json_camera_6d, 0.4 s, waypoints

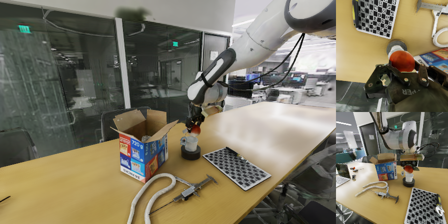R 155 108 812, -8 89 45, -78 23 -59, 73. Camera 531, -3 -96 -29
{"arm": {"position": [0.155, 0.108, 0.812], "rotation": [0.625, 0.391, -0.675, -0.777, 0.229, -0.587], "gripper": 0.073}}

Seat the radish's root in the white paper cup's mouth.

{"arm": {"position": [0.144, 0.115, 0.838], "rotation": [0.581, 0.429, -0.692, -0.807, 0.196, -0.556], "gripper": 0.033}}
